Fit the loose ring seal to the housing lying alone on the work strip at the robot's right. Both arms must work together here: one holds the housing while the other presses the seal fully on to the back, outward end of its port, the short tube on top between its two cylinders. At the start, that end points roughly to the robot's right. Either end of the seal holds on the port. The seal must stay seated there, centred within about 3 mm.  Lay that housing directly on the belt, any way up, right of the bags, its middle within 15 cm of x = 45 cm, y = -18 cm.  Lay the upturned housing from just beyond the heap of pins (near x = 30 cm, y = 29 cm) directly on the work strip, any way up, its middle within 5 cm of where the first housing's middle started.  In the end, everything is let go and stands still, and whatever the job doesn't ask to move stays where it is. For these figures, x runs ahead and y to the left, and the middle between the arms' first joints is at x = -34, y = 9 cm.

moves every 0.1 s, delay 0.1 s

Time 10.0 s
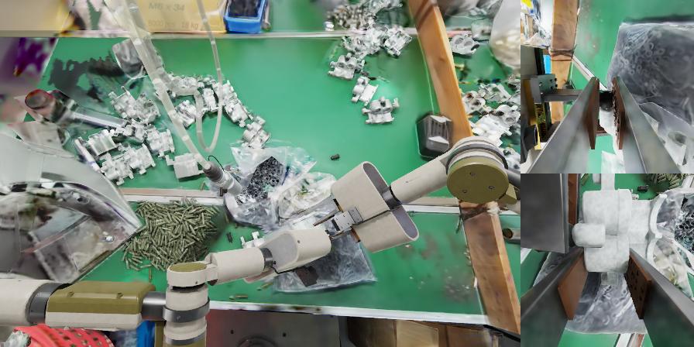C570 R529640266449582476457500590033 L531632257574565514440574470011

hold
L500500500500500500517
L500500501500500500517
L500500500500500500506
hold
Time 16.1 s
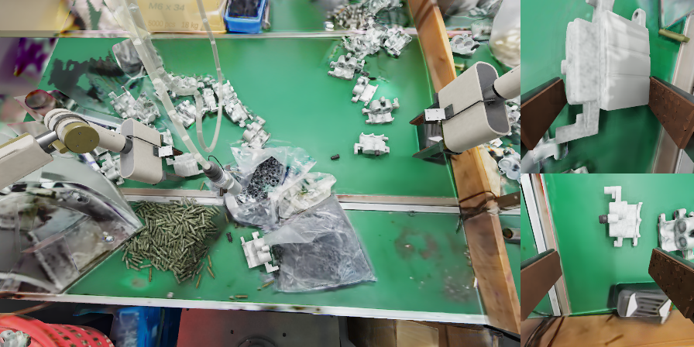C570 R590635321481598503512500599084 L434664316538592508520500402076

L500500500500500500460
hold
R497499496499499501500 L500490498500502501490
R495497492499498502500 L500481496500503503490
R494496490500497502500 L500463491499505506490
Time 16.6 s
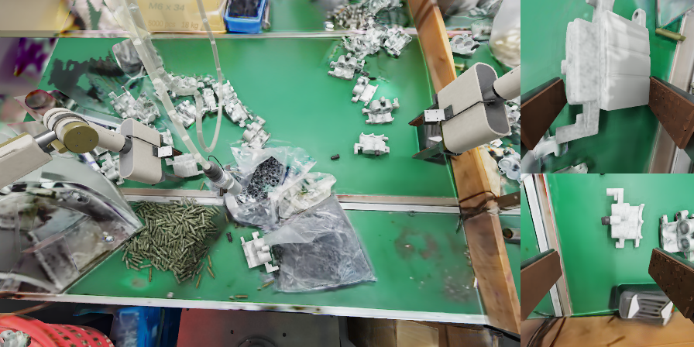C570 R589635319480598502511501599084 L433662315537593507518500402076

R494496489500497502500 L500448486498508508490
R491494483500496503500 L502447471498508510490
R487492478500495504500 L503453455498507511490
R486491475499494504500 L504473443497506509490
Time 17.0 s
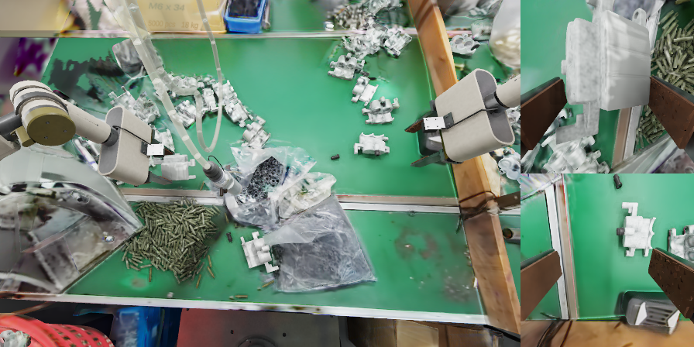C570 R585633314477597500506501600084 L433645308526596501509499400076

R485490472499494505500 L505488436497504508490
R484490472499494506500 L505497432497503507490
R484490471499493505500 L507499431497503506490
R484490472500493505500 L517500436498502506490
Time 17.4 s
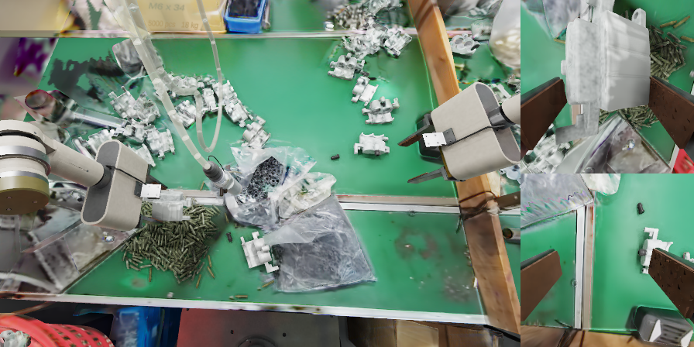C570 R577628301469595496496503600084 L435637277513599495503495400076

R485490473500494505500 L528500439498501505490
R485490472499494505500 L544500450499501503490
R483490471499493505500 L556500462501500502490
R483490471499493505500 L566500477502500499490
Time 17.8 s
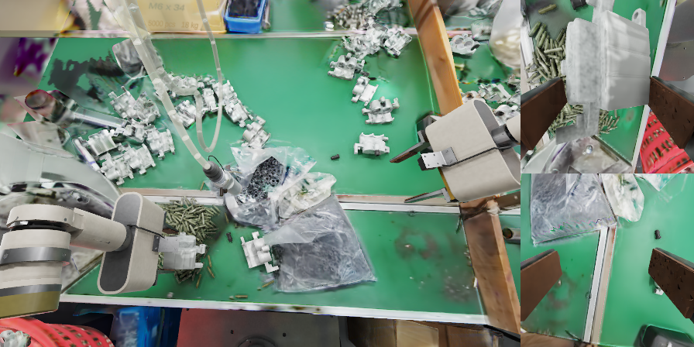C570 R569624289462592492486503599084 L448637253506600493504493400076

R484491472499494505500 L569500489503499497490
R484490472500494505500 L571500496503498497490
R484490471500493505500 L572500498503498496490
R483493472499493505500 L570501503504495494490
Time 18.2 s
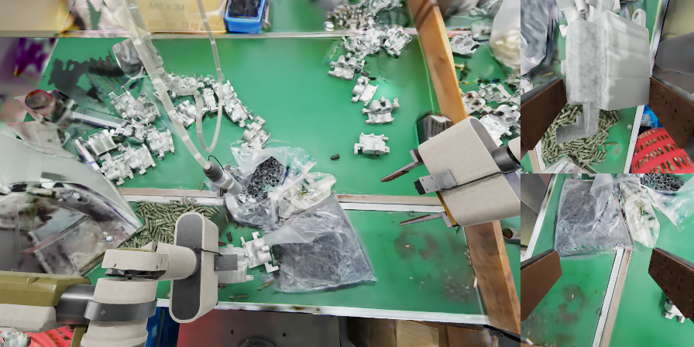C570 R561620277456589487475502597084 L477637248510600498507497400076

R482496473499494505500 L570501507504493492490
R481504476500495504500 L570501511503491490490
R482511481500496503500 L569501514503489488490
R486514487 L564501515503489488490
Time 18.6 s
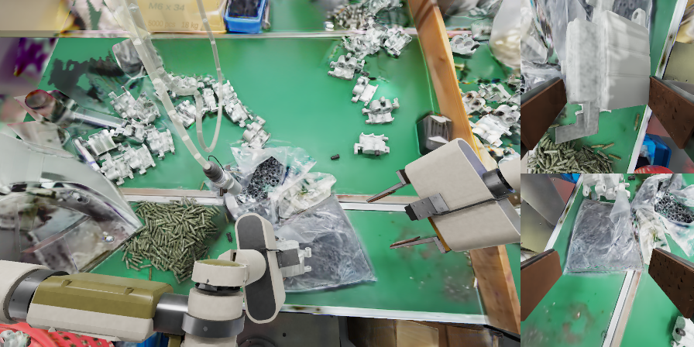C570 R553619267451586483467500595084 L507637252523597505519500402076

R489514492 L561501515503489488490
R493511495 L543502511502492492490
R495508496 L526501505501495495490
R498504498 L513500502500497497490
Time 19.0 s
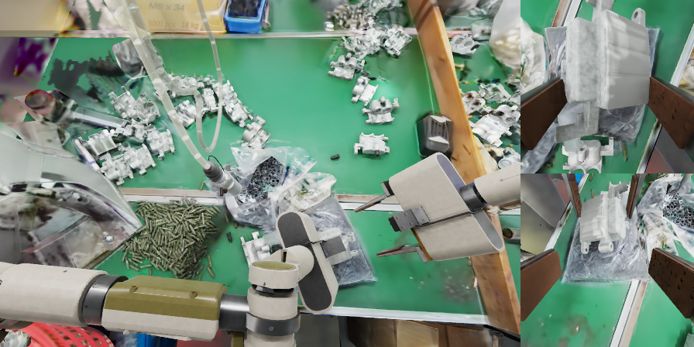C570 R549624264451585483466500594084 L528638256535593512532499405076

L503500500
hold
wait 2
R497505498499500501500
R494510496
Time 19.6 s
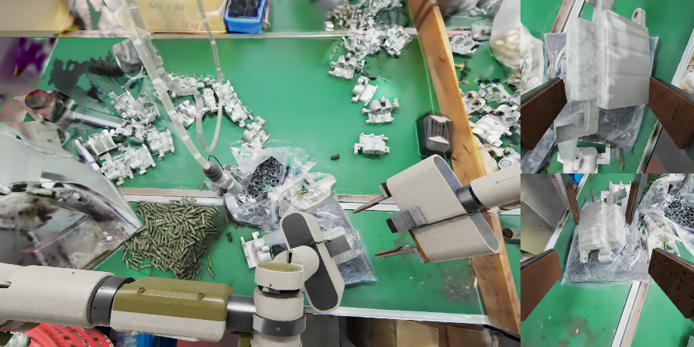C570 R548625264451585482466500594084 L531638257537592512535498406075

R489519493
R485526491499500502500
R487523491
R490519493
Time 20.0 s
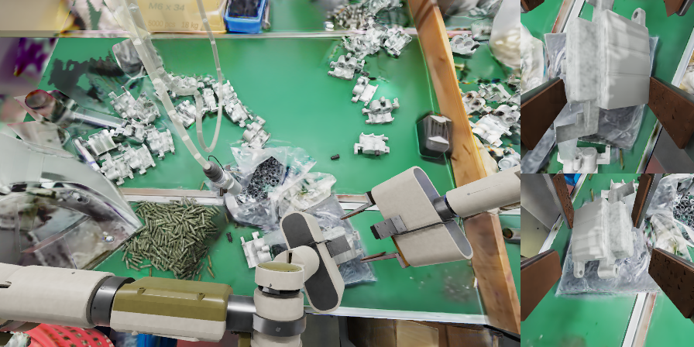C570 R543633261448584482466500594084 L531638257537592512535498406075

R492513496
R494510496
R497505498
hold
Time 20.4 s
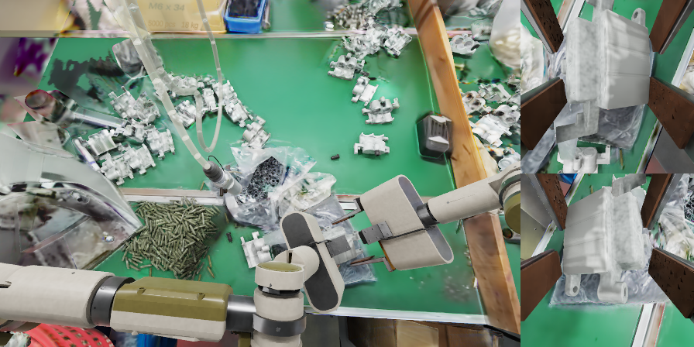C570 R540638260448584481466500594084 L531638257537592512535498406075

hold
hold
R500500500500500500460
R500500500500500500460
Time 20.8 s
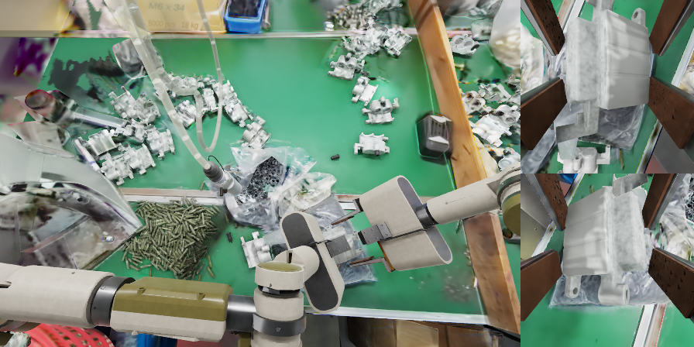C570 R540639260448584481466500594079 L531638257537592512534498406075

R500500500500500500460
R500500500500500500460
R500500500500500500460
hold
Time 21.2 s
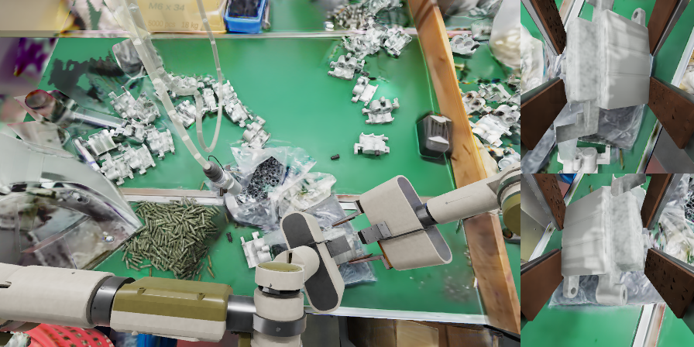C570 R540639260448584482466500594075 L531638256537592512534498406075

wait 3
L500500499500500500514
L500500500500500500509
L500500500500500500505
hold
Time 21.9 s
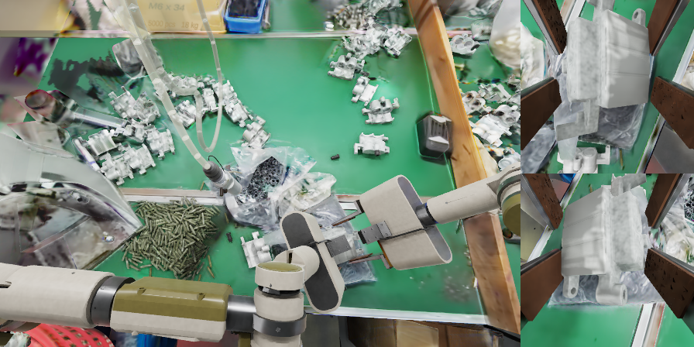C570 R540639260448584482466500594075 L531638257537592512535498406086

hold
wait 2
L497493499
L494485498
L482473495
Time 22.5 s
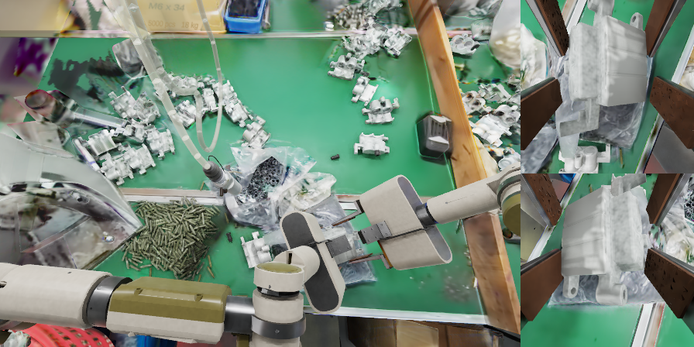C570 R540639260448584482466500594075 L531636256538592513535499406084

L470465492
R504501499501494499490 L459473492
R509501498502488498490 L452484492
R517501498504478496490 L464492495
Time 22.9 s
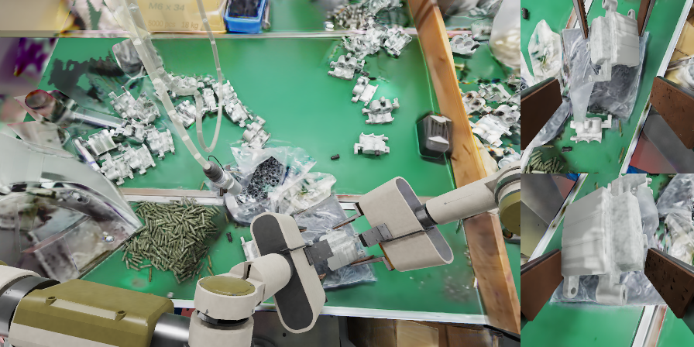C570 R541639259451584479460500592075 L517624253538592513534499406084

R524502498506470495490 L475496497
R527502497506465495490 L488498498
R529502496505463495490 L497500500
R530502497503462496490
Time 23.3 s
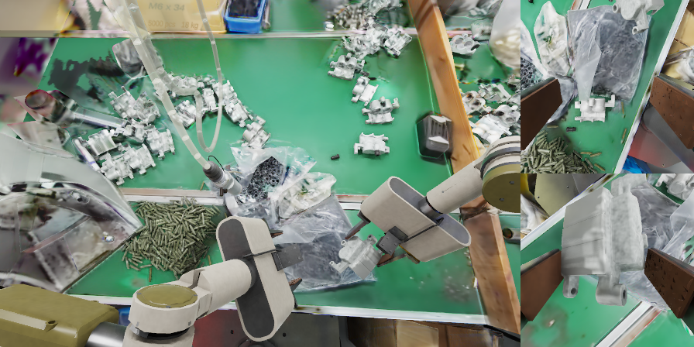C570 R553640256471590466422498562075 L508623252537592513535499406084

R530502497501461497490
R530502496498462498490
R530502496495461499490
R531510496493462499490
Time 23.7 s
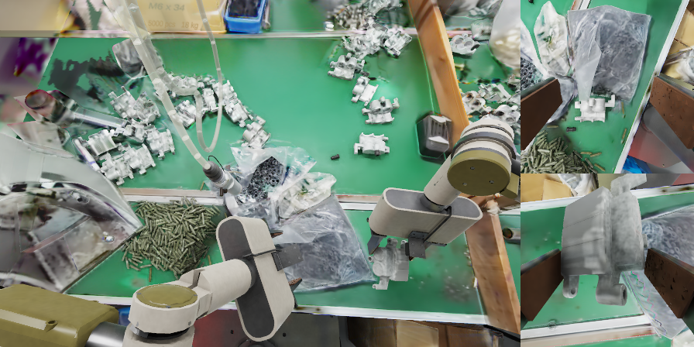C570 R567641254498590457400502507075 L508623252537592513535499406084

R533519495492463499490
R529533494494473499490
R524544494496483500490
R516535495497492500490
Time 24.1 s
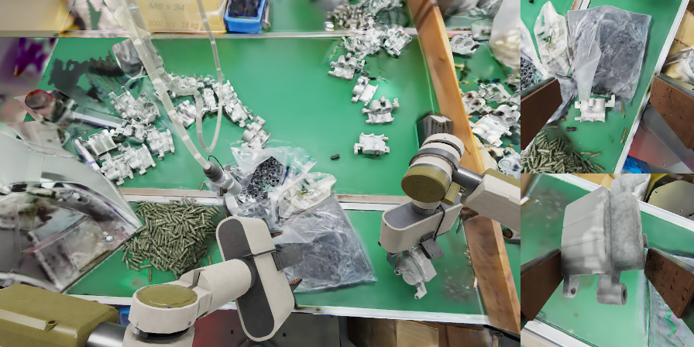C570 R580651252521586453408501460075 L508623252537592513535499406084

R509525496
R505517498
R504512499
R502508499
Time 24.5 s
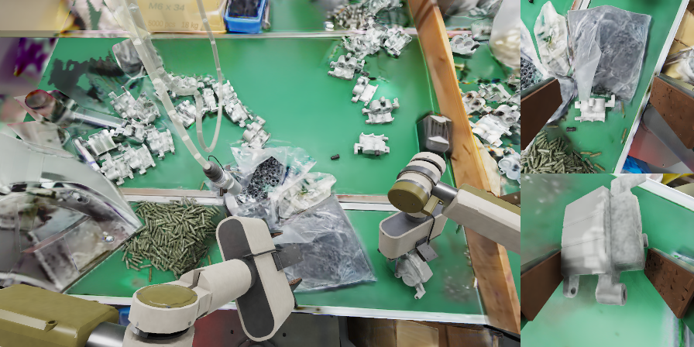C570 R584662251523585452410500456075 L508623252537592513535499406084

R501505499
R501502500
hold
hold
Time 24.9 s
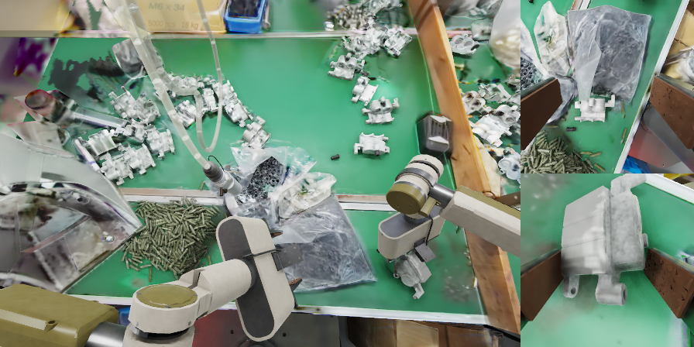C570 R584663250523585452410500456075 L508623252537592513535499406084

hold
R500500500500500500514
R500500500500500500509
R500500500500500500506
hold
